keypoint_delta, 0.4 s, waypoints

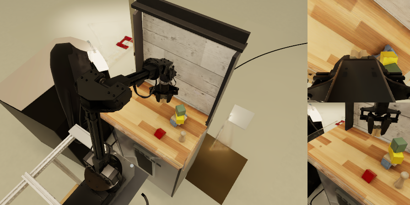R 30 611 444, -2 100 -3, 100 2 -2, 24. Camera 717, -1 82 57, 100 1 0

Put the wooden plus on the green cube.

R540473469525501507477500504
